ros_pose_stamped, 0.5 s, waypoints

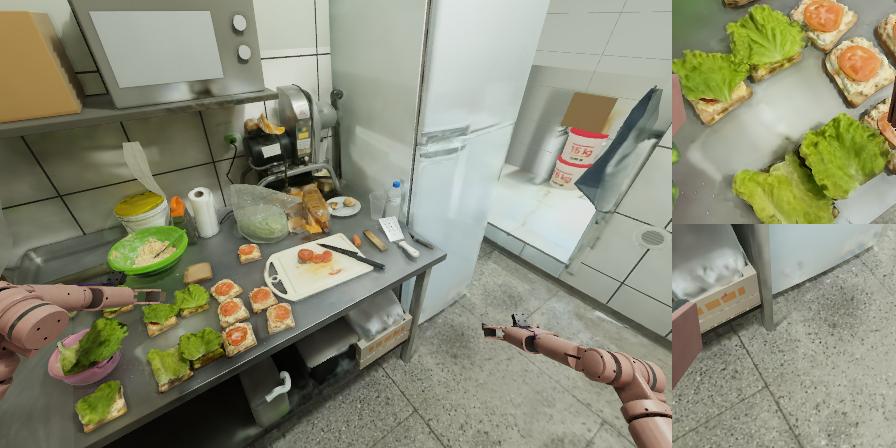R 570 -463 84, 73 -1 -68, 1 -100 2, 81. L 537 474 261, 67 0 -74, 0 -100 0, 81. Base. Camera 54 -1 818, 81 1 -58, 0 -100 -1
right_pose: {position: {x: 0.5700, y: -0.4627, z: 0.0845}, orientation: {x: 0.918, y: 0.009, z: 0.397, w: 0.009}}
right_gripper: {position: 0.0813}
left_pose: {position: {x: 0.5366, y: 0.4739, z: 0.2613}, orientation: {x: -0.933, y: 0.003, z: -0.360, w: 0.002}}
left_gripper: {position: 0.0813}
base: {forward: 0.0000, left: 0.0000, turn_left: 0.000}

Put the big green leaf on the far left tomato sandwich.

right_pose: {position: {x: 0.5700, y: -0.4628, z: 0.0845}, orientation: {x: 0.918, y: 0.009, z: 0.397, w: 0.009}}
base: {forward: 0.0244, left: -0.0047, turn_left: -0.050}
